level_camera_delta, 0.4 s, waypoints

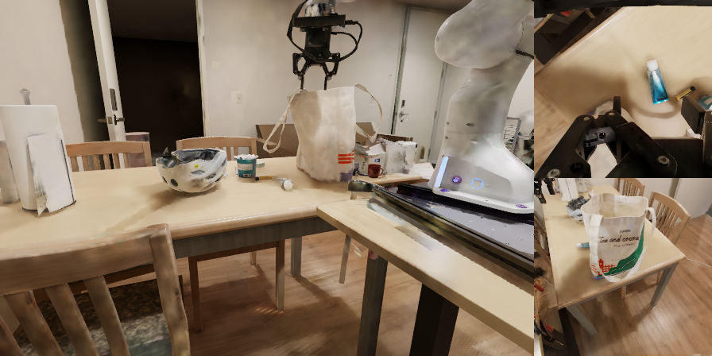R 144 -54 866, -5 100 -3, -96 -4 26, 67. Camera 287, 0 26 96, 100 0 0

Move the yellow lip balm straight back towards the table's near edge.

R386628560511561504490
